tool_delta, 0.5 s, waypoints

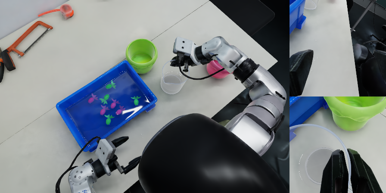R 101 626 334, -68 72 10, 16 1 99, 8. L -39 633 40, 81 29 52, 59 -41 -70, 80. Camera 726, 0 95 31, 100 0 0

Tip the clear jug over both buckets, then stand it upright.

R528499469500499500492
